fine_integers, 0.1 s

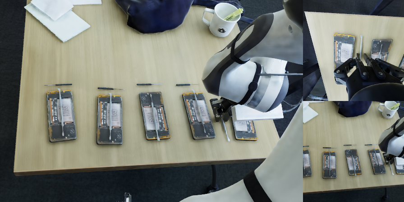R 463 -214 12, 0 1 -100, -8 100 1, 25. Camera -32 211 850, 53 -21 -82, -9 -98 19
46272,-21378,1246,1250,-31388,-131,2461

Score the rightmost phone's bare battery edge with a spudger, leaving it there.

46297,-21398,1261,1249,-31395,-124,46
